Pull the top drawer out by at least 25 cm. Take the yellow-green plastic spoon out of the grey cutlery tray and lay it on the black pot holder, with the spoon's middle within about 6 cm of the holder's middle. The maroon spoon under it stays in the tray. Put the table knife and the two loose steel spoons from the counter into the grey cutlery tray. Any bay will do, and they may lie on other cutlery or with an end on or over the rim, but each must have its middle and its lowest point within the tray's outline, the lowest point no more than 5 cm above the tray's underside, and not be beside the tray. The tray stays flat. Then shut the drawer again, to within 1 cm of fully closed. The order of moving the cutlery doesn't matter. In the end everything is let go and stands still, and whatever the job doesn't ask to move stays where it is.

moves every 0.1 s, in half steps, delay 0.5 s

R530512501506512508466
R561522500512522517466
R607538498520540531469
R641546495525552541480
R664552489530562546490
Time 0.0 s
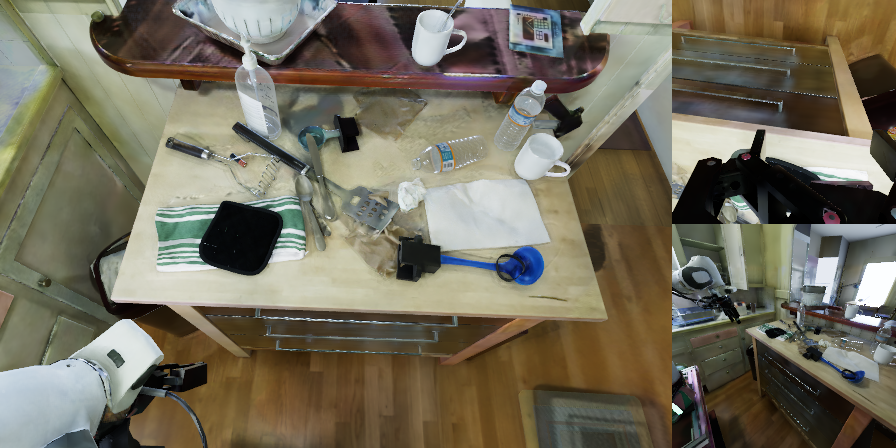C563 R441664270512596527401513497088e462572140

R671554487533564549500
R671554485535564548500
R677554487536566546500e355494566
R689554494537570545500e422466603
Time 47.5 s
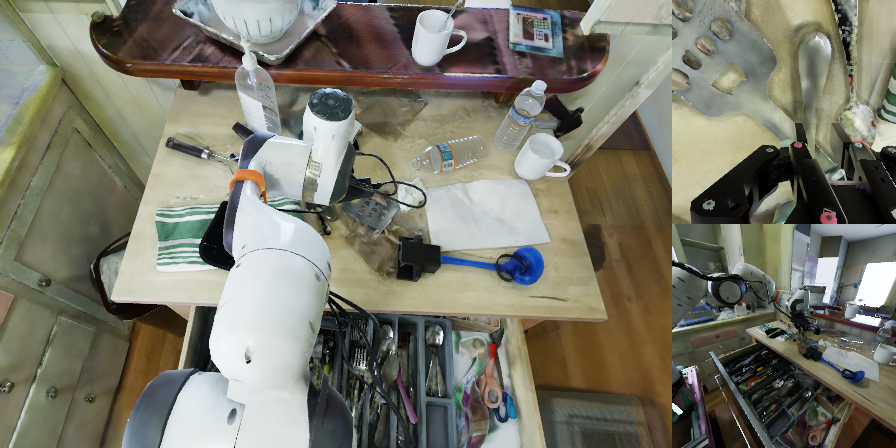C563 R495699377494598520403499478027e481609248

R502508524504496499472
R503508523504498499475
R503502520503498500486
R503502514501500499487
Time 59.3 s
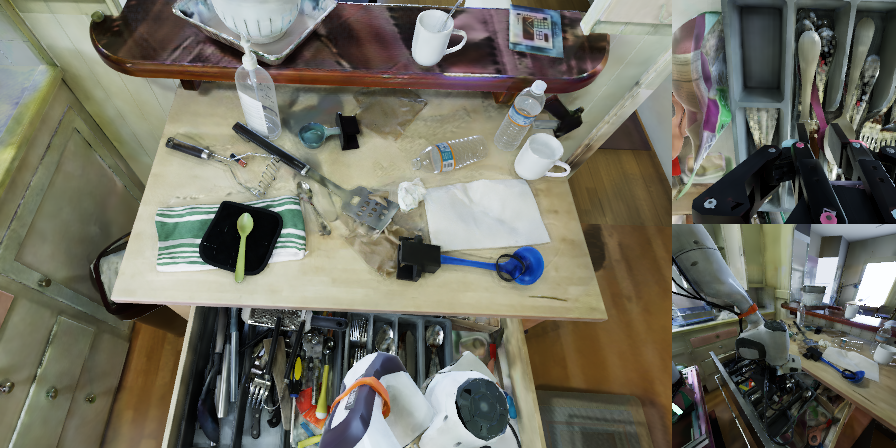C563 R548712262501600507400500507025e485570198

R420462662501476501500
R421488674501476501500
R421506682500476503500
R421516688501476504500
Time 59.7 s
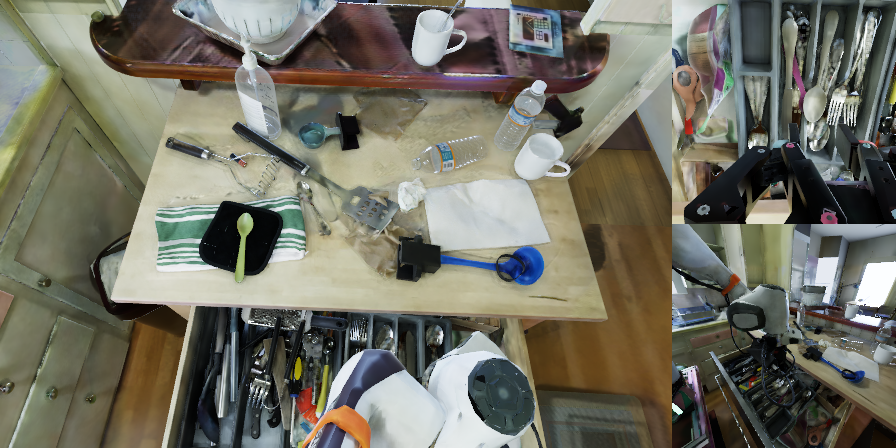C563 R541687268501600510400500504038e476565184

R419518692500476506500
R417518695500476506500
R415518696500476506500
R414518698502476507500
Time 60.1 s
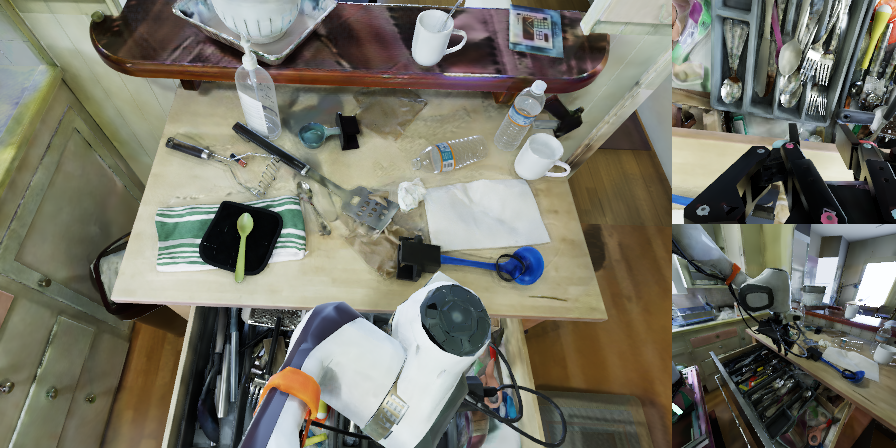C563 R528680288501599511401502489038e475565188

R411518698502476507500
R411520698502474507500
R411526698503474506500
R412532697503474506500
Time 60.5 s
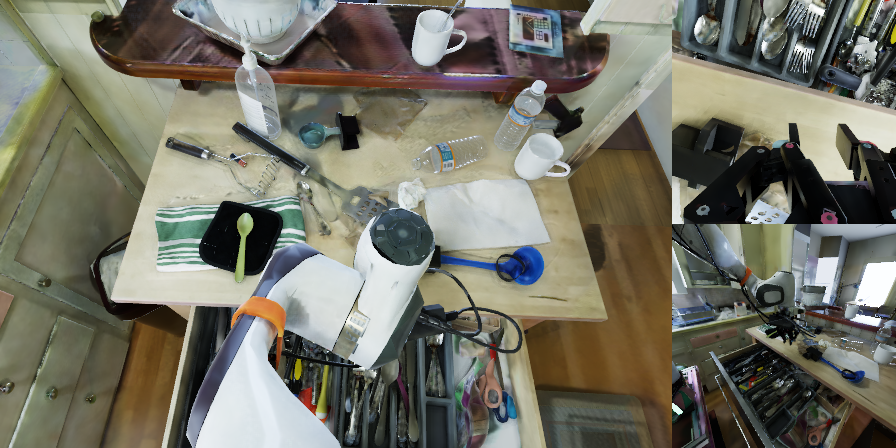C563 R516681311500599512403502476038e476569201

R422544684502480507500
R432554671500486506500
R447560646500492506500
R457560628
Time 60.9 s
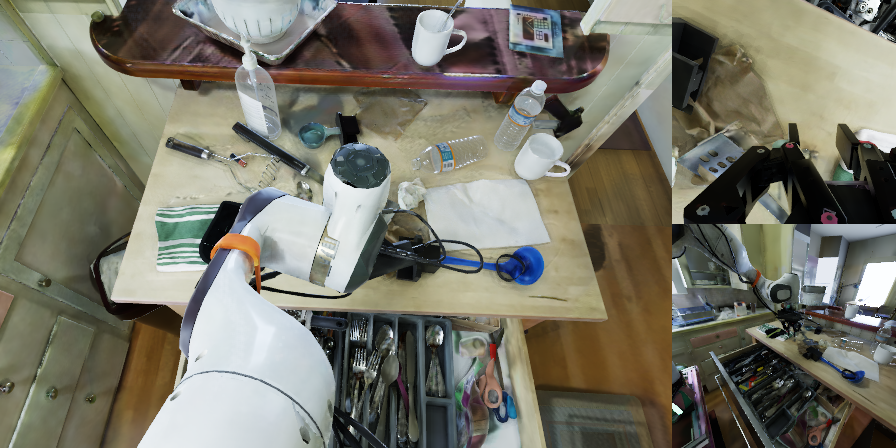C563 R504680334498599512407502464038e477576217

R466548595
R473534568
R475524548
R476518536
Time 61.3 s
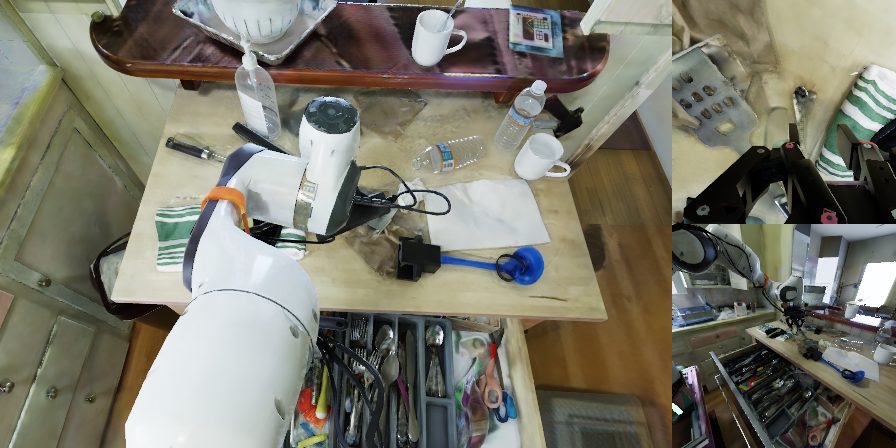C563 R495683354495599512410501456038e477586231

R475516529
R475518526
R478518526
R483514520
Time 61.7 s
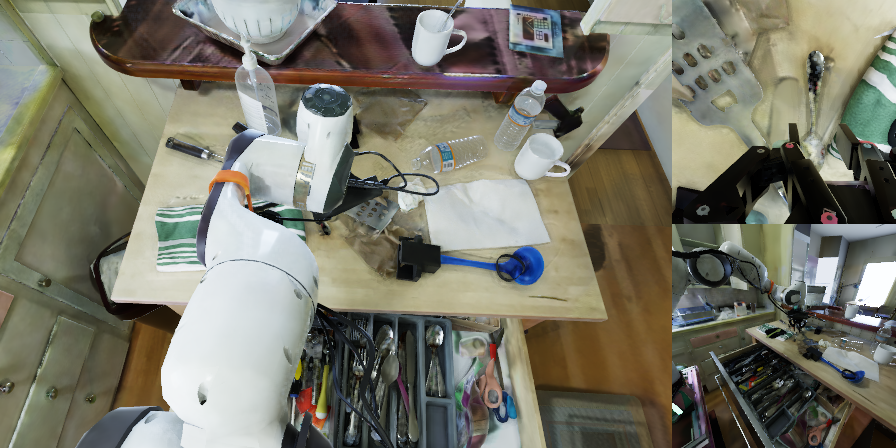C563 R494687362495599512411501455038e478594238

R492506514
R497498509
R500492503
R501492499
